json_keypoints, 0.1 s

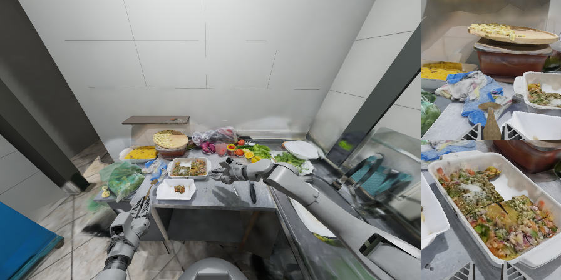R 538 8 130, 50 60 -62, 84 -52 18, 22. L 383 333 132, 96 16 -24, 17 -99 2, 16. Base. Camera 58 25 680, 84 -1 -54, 0 -100 0
{"right": {"points": [477.9, -63.6, 204.4, 520.7, 19.1, 125.9, 556.1, -2.9, 133.4]}, "left": {"points": [267.8, 313.3, 160.1, 385.9, 314.6, 132.3, 379.7, 350.4, 131.4]}, "base": [0.0, 0.0, 0.000]}

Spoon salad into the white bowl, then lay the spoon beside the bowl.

{"right": {"points": [446.0, -67.8, 200.9, 500.4, 9.2, 123.4, 532.8, -20.1, 129.7]}, "left": {"points": [280.4, 324.8, 138.3, 397.7, 342.8, 118.0, 393.0, 362.2, 117.8]}, "base": [-0.2, 0.2, -0.001]}
